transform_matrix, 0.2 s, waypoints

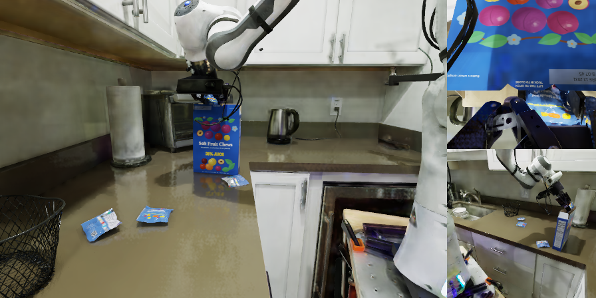R 599 -267 247, 11 -69 -72, 99 15 0, 51. Camera 239 533 289, 36 -91 -23, -93 -37 1
matrix: -0.110 0.988 0.106 0.599 0.710 0.153 -0.688 -0.267 -0.696 0.000 -0.718 0.247; gripper: 0.051

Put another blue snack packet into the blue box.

matrix: -0.108 0.989 0.104 0.598 0.711 0.150 -0.687 -0.267 -0.695 0.000 -0.719 0.248; gripper: 0.011
